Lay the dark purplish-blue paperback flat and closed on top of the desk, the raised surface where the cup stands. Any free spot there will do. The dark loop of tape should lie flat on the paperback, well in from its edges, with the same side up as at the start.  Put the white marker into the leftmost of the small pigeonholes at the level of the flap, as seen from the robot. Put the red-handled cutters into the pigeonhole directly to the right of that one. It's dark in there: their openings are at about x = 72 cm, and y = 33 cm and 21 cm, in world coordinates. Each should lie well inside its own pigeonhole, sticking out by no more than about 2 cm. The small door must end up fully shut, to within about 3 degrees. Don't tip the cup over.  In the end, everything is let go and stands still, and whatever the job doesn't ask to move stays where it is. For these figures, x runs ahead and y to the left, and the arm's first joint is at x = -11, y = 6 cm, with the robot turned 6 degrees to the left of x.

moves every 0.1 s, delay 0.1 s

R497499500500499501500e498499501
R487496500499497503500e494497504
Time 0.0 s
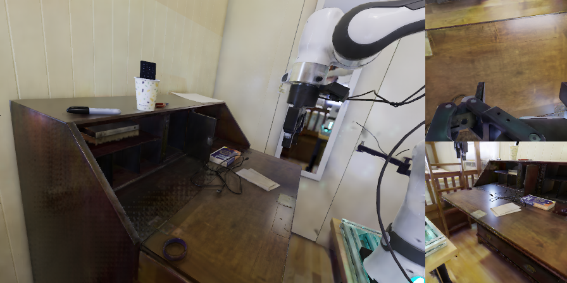C518 R558540391497599488445489417088e663446345

R471491501498494507500e486494508
R451485501497490512500e476491514
R431479503496486516500e465488520
R415474505496483519500e453486526
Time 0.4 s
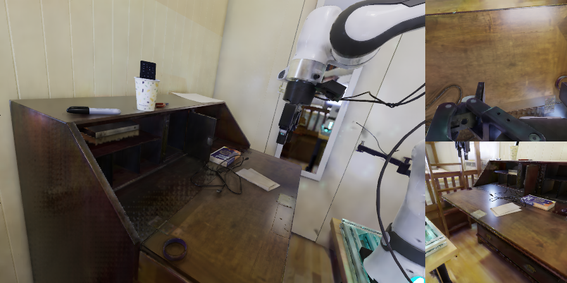C518 R551538391490599487450484415088e661445346

R402472508496481521500e443486530
R391472511498480523500e434488533
R384472514500480524500e427491534
R379474518502481525500e423496534
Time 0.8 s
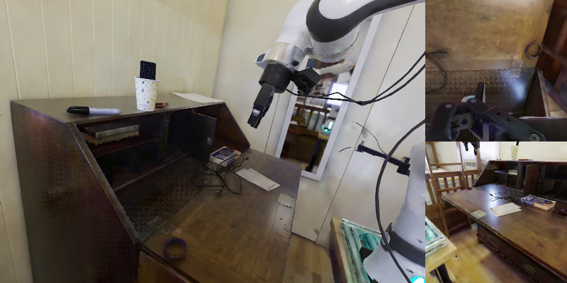C518 R525529392471594482472473408088e649442352

R378477520504482526500e420501533
R379481523507483526500e418507530
R383485525509484526500e419512527
R388489525511486525500e421518524
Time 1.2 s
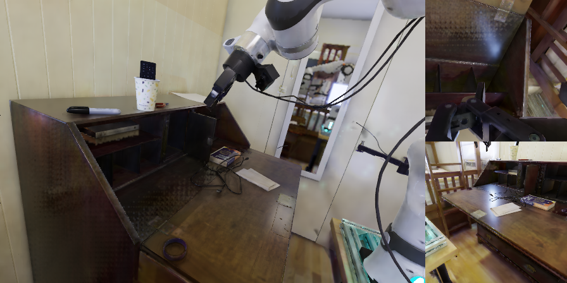C518 R491522396450584479495473404088e629442360

R395494524512488523500e424522520
R403497522513491521500e429525517
R414500520513493518500e436526513
R425502519513494516500e443526510
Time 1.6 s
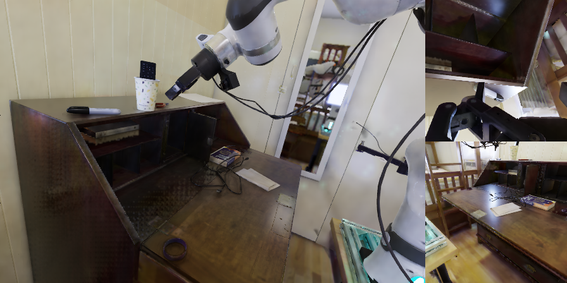C518 R464521402434573481511485402088e610446365

R438503517511496513500e452525507
R450502515510497511500e462521505
R464499512507498508500e472516504
R475496508505499505500e482511502
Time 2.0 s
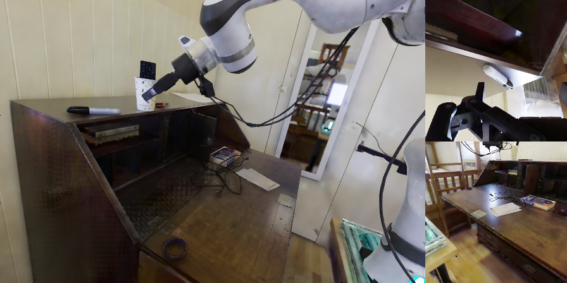C518 R449524406427567485516496401088e598452367

R483494506503499504500
R488493505502499503500
R491494504502500503500
R492495504501500503500
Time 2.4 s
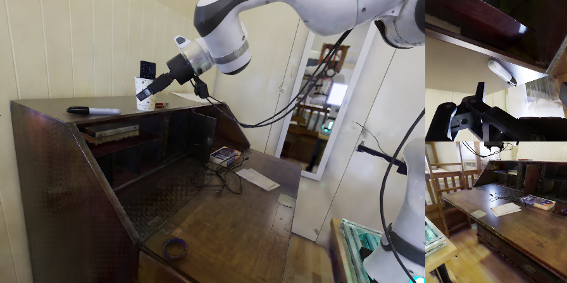C518 R445524407426566486517498401088e595454368

R492496503
R493497503
R495499502
R496500501
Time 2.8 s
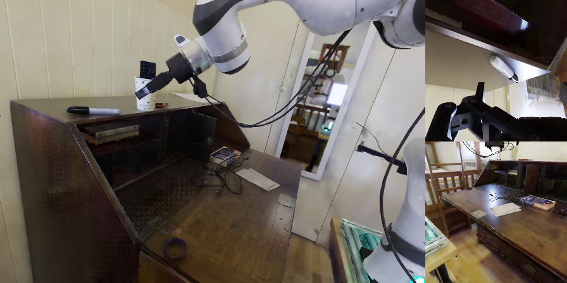C518 R444523407425564487517499401088e594454368

hold
hold
hold
hold
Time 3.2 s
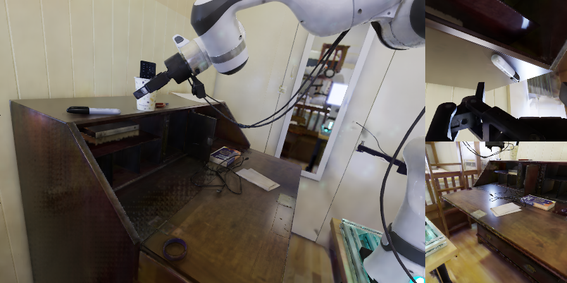C518 R443523407424564487517500401088e594455368

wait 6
R493503502500500500481
R485506504500500500481
R476510507500500500466
R470513509500500499477
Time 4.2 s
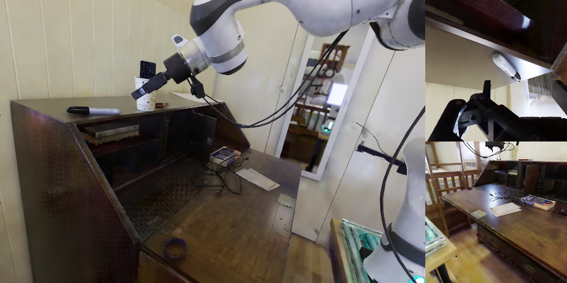C518 R442523408424564487517500401071e592456368

R465516507500500499477
R463517506500500499487
R463518502499500499491
R463519499
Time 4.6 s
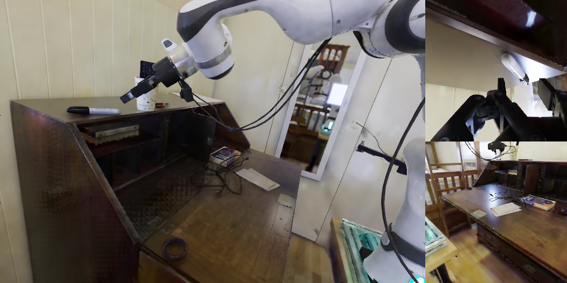C518 R433527409424563487517501402044e585461370

R471522499
R478525500
R487521502
R491515503
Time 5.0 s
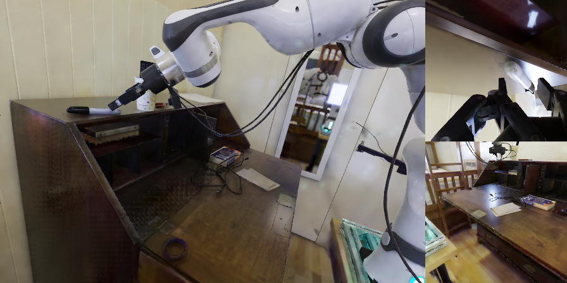C518 R426534408424564487518501402043e579468370

R494508502
R495504502
R496503502
R497503502
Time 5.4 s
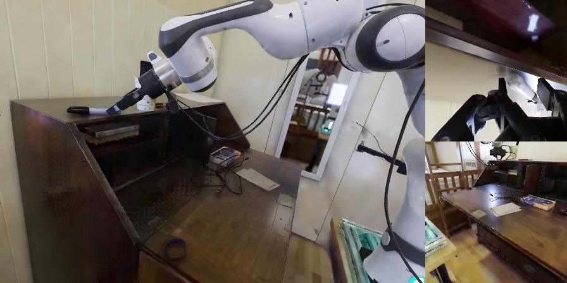C518 R425538408425565487518501402043e577470371

R497502502
R497501501
R497500501
R497500501
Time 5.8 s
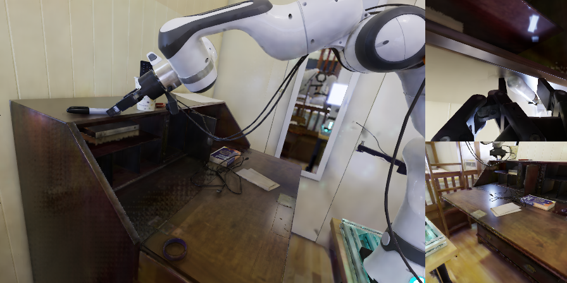C518 R425538409425565487518501402043e577470371

R497500502499501500460
R497501502499501500460
R498501502499501500460
R499501501499501500470
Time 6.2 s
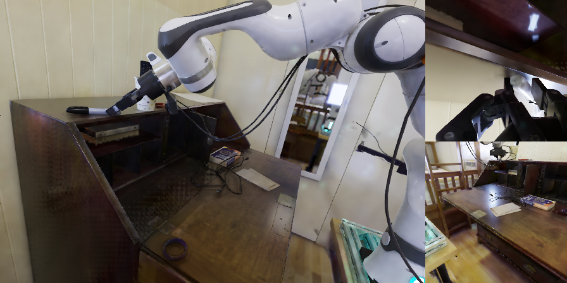C518 R425538409424564487518501402025e576470371

R500501500499500499480
R500501500500500499482
R501501500500500499482
R501501499500500499482
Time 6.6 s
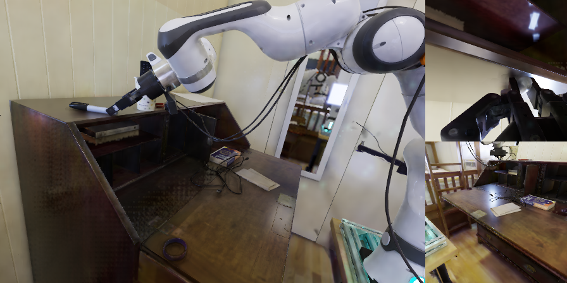C518 R424538409424564487517500401018e576471372

hold
hold
hold
hold
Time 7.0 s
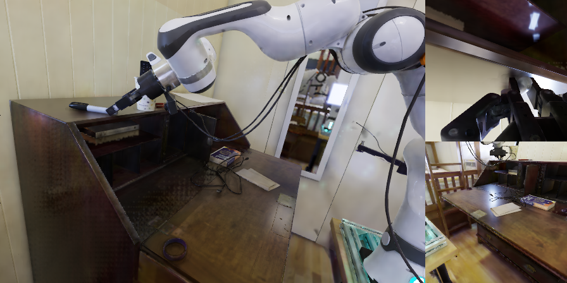C518 R424538409424564487517500401018e576471372

R506492500
R511484501
R516475502
R521468502
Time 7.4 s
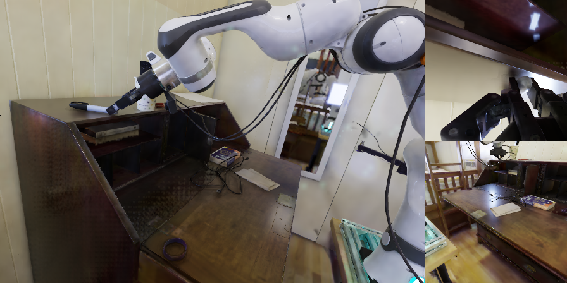C518 R424537409424564488516500401018e577470372

R520474500
R519483498
R517493496
R515499496
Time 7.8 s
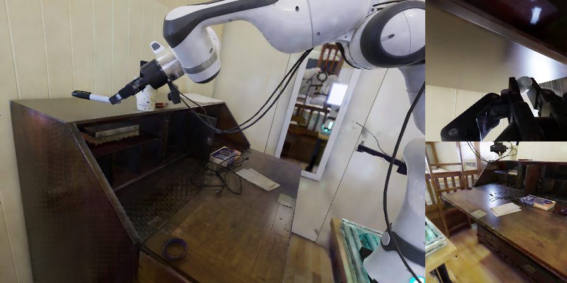C518 R426530411423563488516501401018e579467371

R514500496
R514499497
R512497497
R509497498
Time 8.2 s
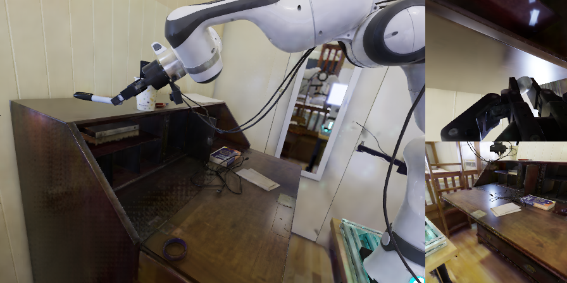C518 R428530410424564487516500401018e580466371

R505498498
R502500498
R499502499
R498502500
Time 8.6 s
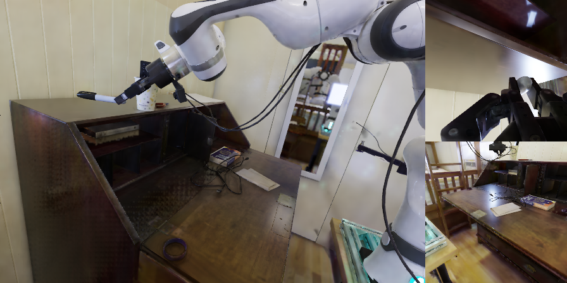C518 R430529410425565487517499401018e582464371

R498501501
R497500502
R497500502
R497500501
R497500501
R497500501
R497500501
R506499494501504500490
R515499486501508500490
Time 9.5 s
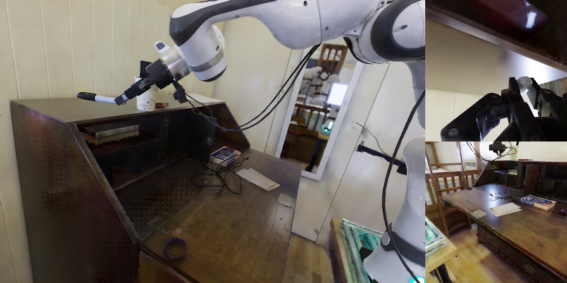C518 R430529409425565487517499401018e582464370

R524499478501513500490
R533498472499515499490
R540497470498516498490
R544496472498516498490
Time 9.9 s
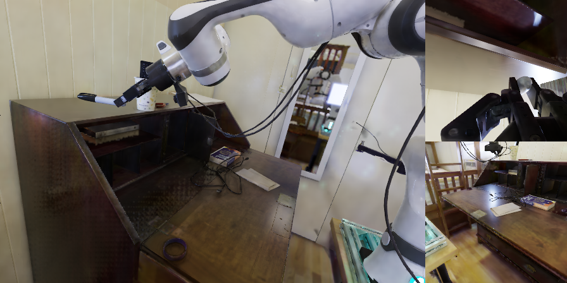C518 R433530404423564496506501400018e585461365

R546497474498516498490
R547498475498516498490
R546501474498516498490
R545503474498516498490
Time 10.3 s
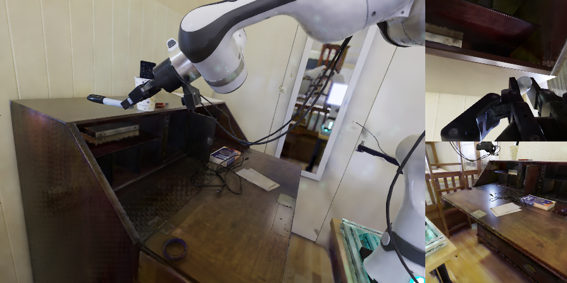C518 R442529396425565508491502400018e592455358

R543510474497515498490
R541516475497515499490
R534525479496512499490
R528532484497509499490
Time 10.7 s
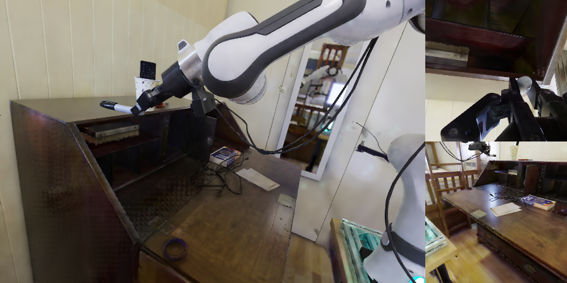C518 R452531389428567519477503403018e598451350

R519536491497506499490
R511538498498504499490
R505539502
R501540503498501500490
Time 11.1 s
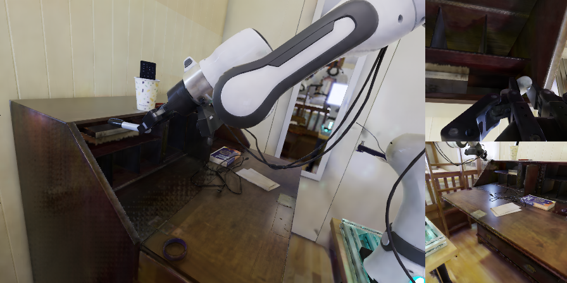C518 R457541385431569521473502404018e598451347

R499540503
R498540504499500500490
R498539503499500499490
R497538502
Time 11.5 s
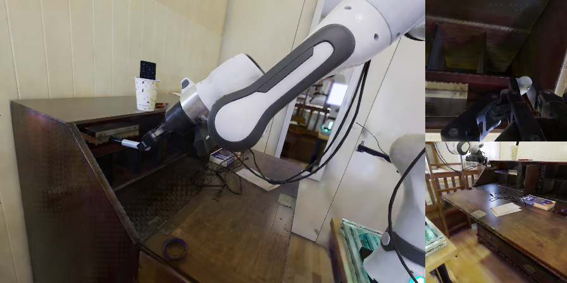C518 R457554386432571520473501404018e592455351

R495537502499499500490
R494537502
R492538503500499500490
R490537504
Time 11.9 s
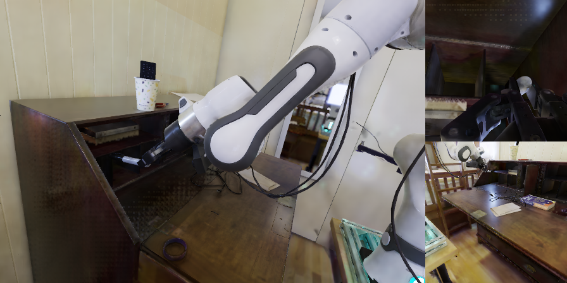C518 R458566385433572519473500404018e586459355

R485537504500498500490
R482536504
R477535506500499502490
R473534508500500503490
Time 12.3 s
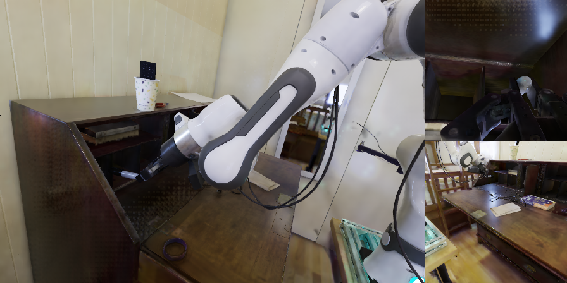C518 R457578386435573518474501403018e580465358

R468531508501501504490
R464529509501501505490
R460525509501502506490
R458523511500502507490
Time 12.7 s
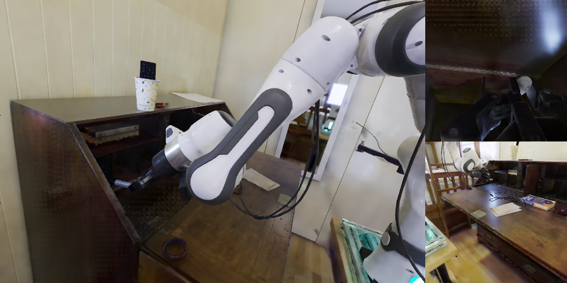C518 R451587388434572519474502403018e572473360

R456520513500503507490
R455519514500503507490
R453517514500504507490
R453515515500504507490
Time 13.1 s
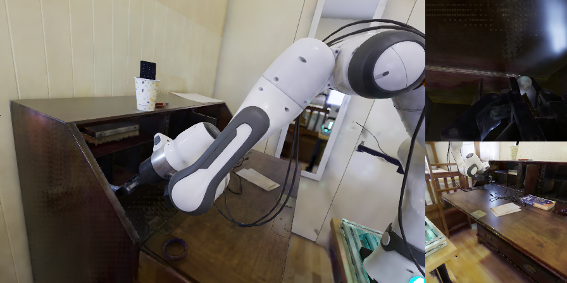C518 R441593390431569520474502403018e566484360

R453513515499504507490
R454512513499503506490
R463509510498503504490
R467507510498503503490
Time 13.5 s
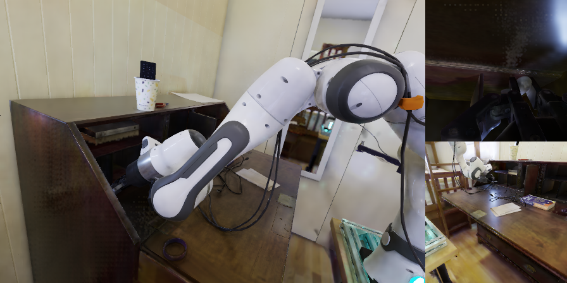C518 R430596394428566522473503404018e561494361

R471505509498503503490
R473504507498503503490
R476504506497503503490
R480505505497503502490
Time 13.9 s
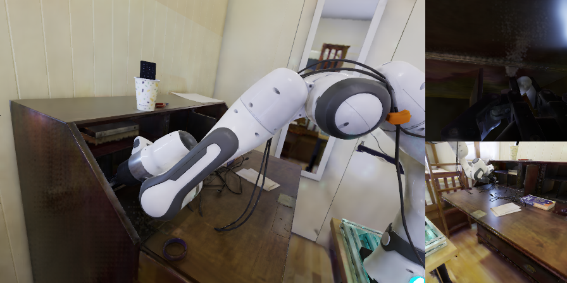C518 R424597396427564522473503404018e559501361

R483506505497503502490
R485507505497503502490
R486508505497503502490
R487509505497503501490
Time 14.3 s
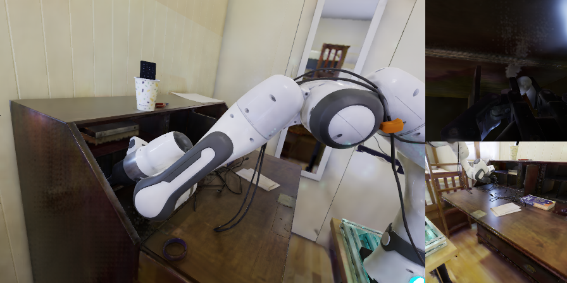C518 R420598396426563522473503404018e558505361

R488508505497503501490
R490506504497503501490
R492504503497503501490
R494503503497503501490
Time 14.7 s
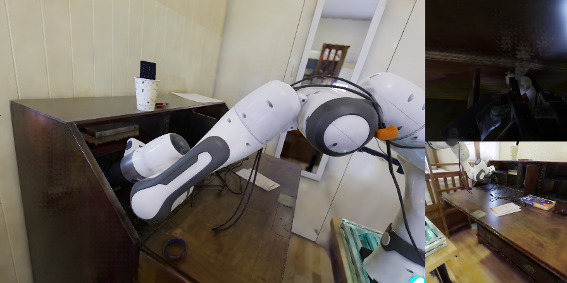C518 R418599397426563523473503404018e557508361

R495502503497503501490
R496502503497503501490
R497503503497503501490
R497503502498502501490
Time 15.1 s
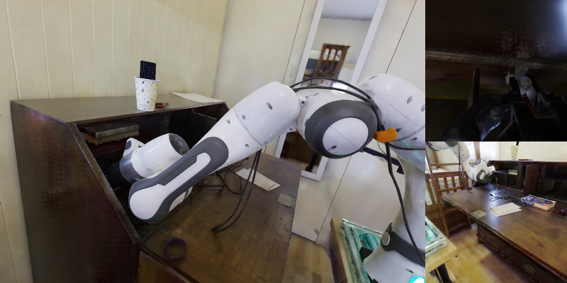C518 R417599397426563523472502404018e557509360

R498502501
hold
hold
hold
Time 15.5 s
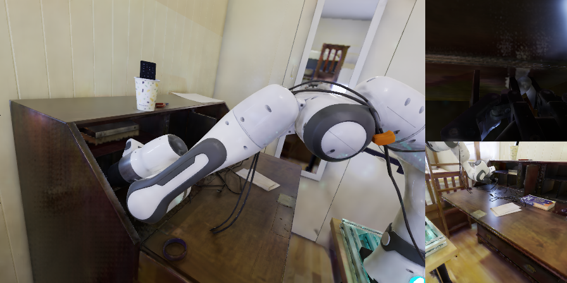C518 R417600398426563523471500404018e557511360

hold
hold
R501500500500500499514
R501500500500500499511
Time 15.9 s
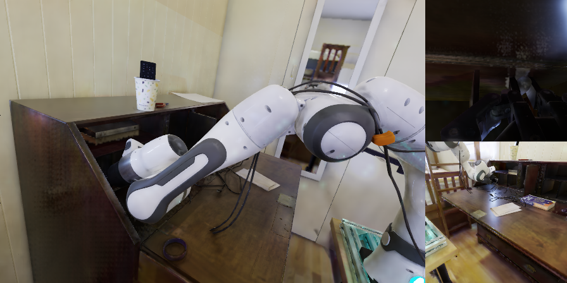C518 R417600398426563523471500404018e557511360

R501500500500500500511
hold
R502500503
R501500502
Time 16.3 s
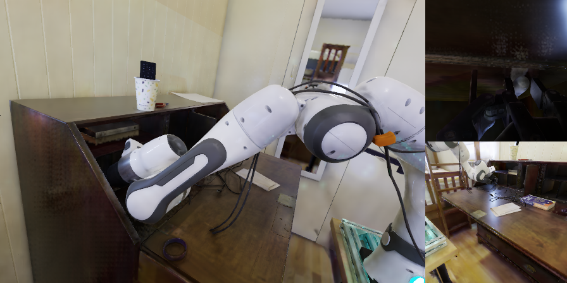C518 R416600397426563523471500404028e557511360

R501500502
R501500502
R501500502
R501500502
R501500502
R508491499
R515482497
R525476493499499498500
R534473488499497496500
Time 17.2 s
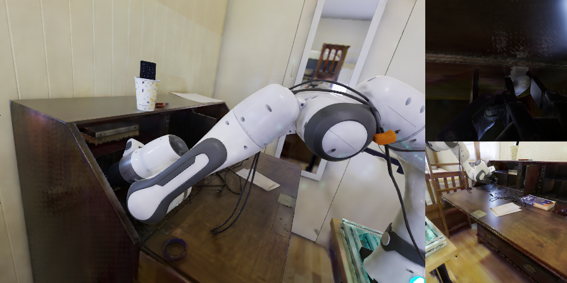C518 R417599398425562523470500405028e557509360

R540471482499496495500
R544472477500494494500
R549471475500493494500
R553469475500492493500
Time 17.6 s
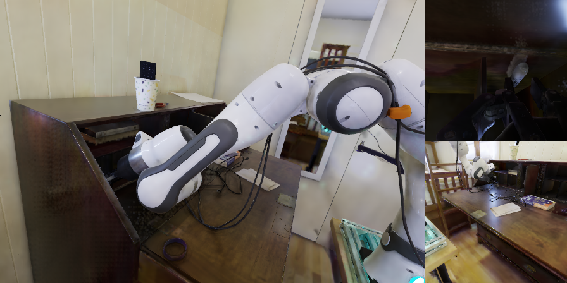C518 R425592396426564522470498405028e560497362

R559459484501492493500
R563450492501493493500
R564442505501494494500
R563438513501495495500
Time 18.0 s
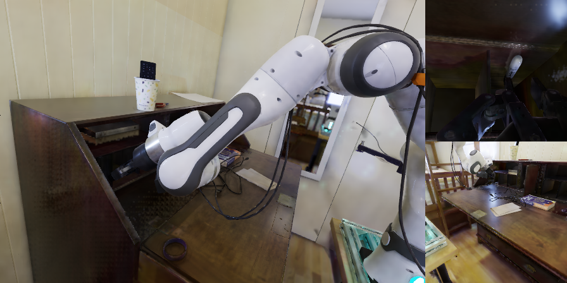C518 R436582396428566519472498404028e568481365

R561440522501496495505
R559444528501497494505
R553452530501498494508
R547457529501499495500
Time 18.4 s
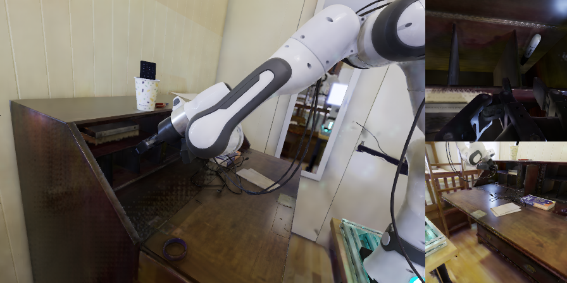C518 R449564408429567520471498404033e582465371

R538466523501499496507
R531473518502499496500
R526478515502499496506
R523480514502500497500
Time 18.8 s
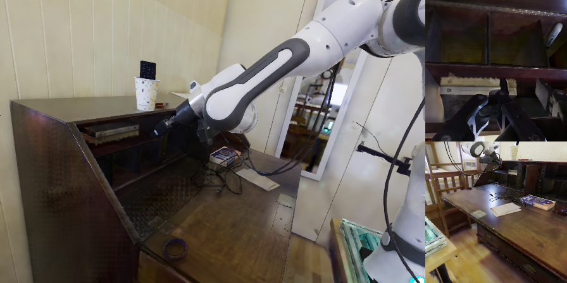C518 R458553420430568523467498406041e592457374

R523480517501500497506
R523479519501500497500
R523478521501501497506
R522478520501501497500
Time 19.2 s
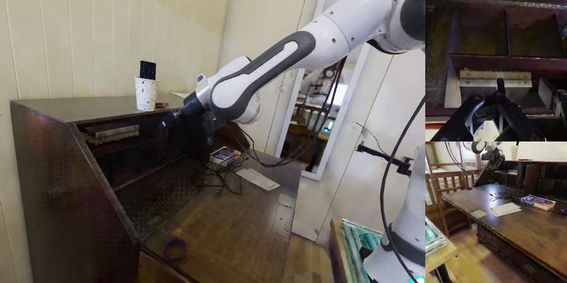C518 R463548428431568526463498407047e596455375

R520478519501501497506
R519479520501502497500
R516479522501503497500
R514478522500503497500
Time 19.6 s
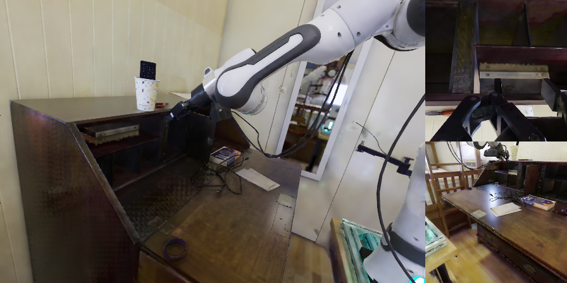C518 R468542438433568530459499409053e600452375

R508478522500504498500
R505477523500505499500
R501479525500507499506
R499480526500508499506
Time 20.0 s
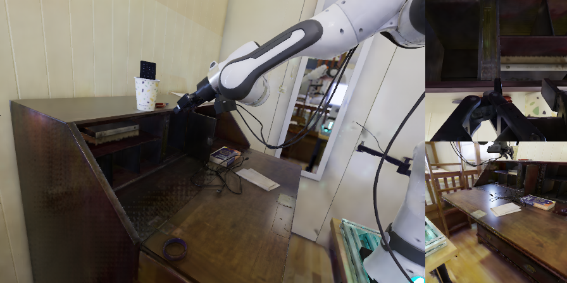C518 R471536448435568535453500412053e601451374

R495482527500509499506
R491484528500509499500
R487487530500510499500
R483489532501511499500
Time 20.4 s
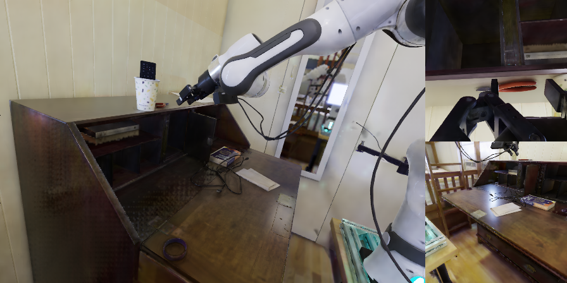C518 R472530458439568541444499417060e600452373

R480490533501512499500
R477491533502513499500
R480494523502509498500
R481494521502509498500
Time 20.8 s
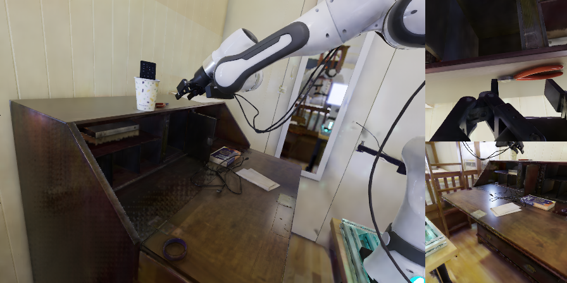C518 R469527468444568548434498425060e594455372

R483494520502508498500
R484493521502508498500
R487494515502506498500
R488495513502505498500
